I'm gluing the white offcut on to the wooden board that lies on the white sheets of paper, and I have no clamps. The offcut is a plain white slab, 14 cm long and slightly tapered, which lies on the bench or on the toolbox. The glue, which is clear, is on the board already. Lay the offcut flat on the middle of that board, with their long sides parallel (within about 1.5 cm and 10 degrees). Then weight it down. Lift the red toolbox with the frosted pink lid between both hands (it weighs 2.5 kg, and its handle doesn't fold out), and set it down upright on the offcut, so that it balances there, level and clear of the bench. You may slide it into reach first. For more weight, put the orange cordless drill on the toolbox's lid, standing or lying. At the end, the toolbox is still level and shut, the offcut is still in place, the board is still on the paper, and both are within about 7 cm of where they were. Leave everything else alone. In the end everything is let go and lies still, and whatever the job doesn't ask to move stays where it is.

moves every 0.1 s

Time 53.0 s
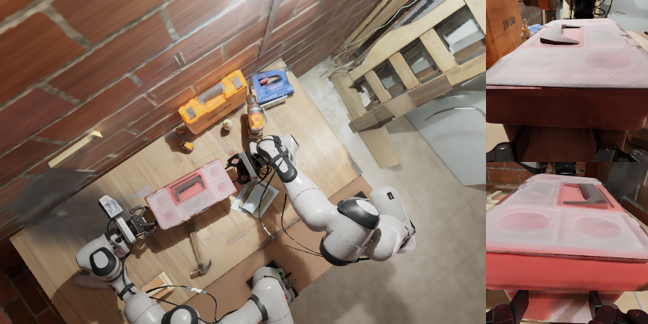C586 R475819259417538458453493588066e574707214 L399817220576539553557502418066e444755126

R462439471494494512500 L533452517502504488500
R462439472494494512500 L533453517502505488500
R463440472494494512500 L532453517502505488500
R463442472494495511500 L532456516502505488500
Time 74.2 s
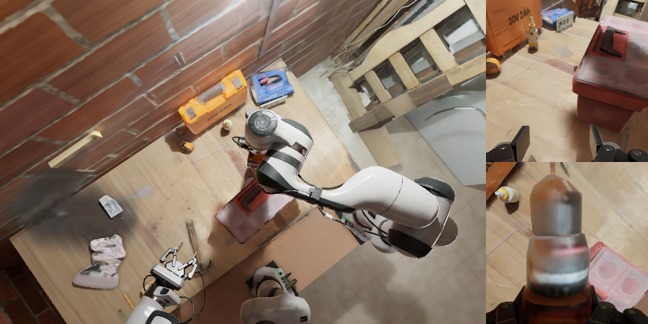C586 R508746278502600495597496474061e614683228 L443781188542560568587494451066e508707074

R514474418506533501490
R516482417506532502490
R518486419507531502490
R517487423507530503490e546493470
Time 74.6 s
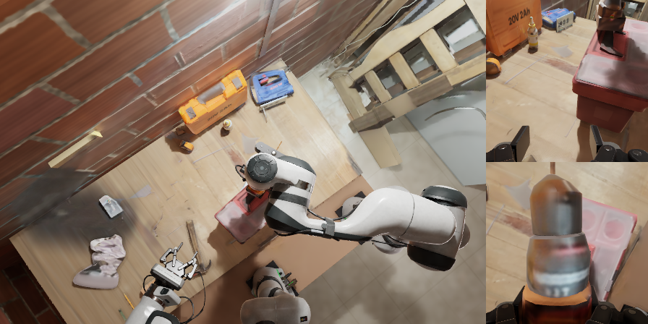C586 R511745250505600494584492447061e622680222 L443781188542560568587494451066e508707074

R513486435508527504490e540495473
R510485447507524505490
R507484465506520506490
R504484479505516507490
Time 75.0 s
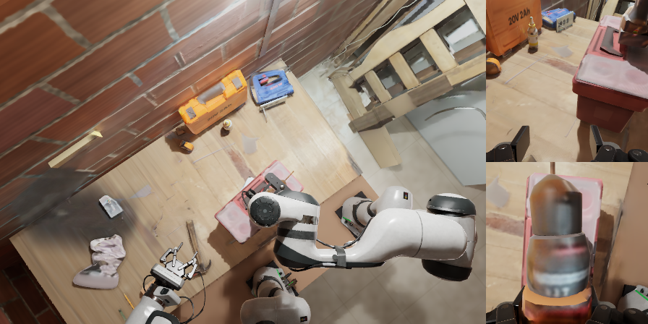C586 R514746231507600497572493431061e628680217 L443781188542560568587494451066e508707074

R501483493504511507490
R500482501503508507490
R499481504503506507490
R498480504503505507490
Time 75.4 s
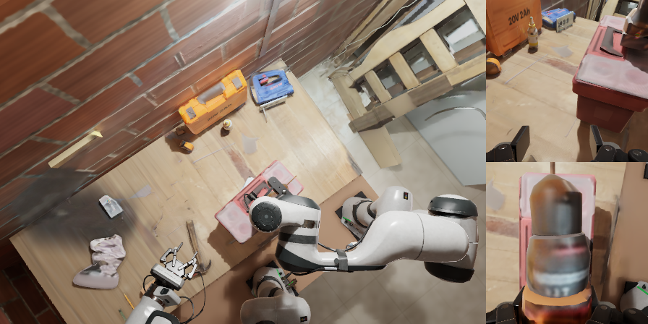C586 R514747230507600498569494428061e629679216 L443781188542560568587494451066e508707074

R498480503503505508490
R498480502503505507490
R500481502503504506490
R502486501502502504490
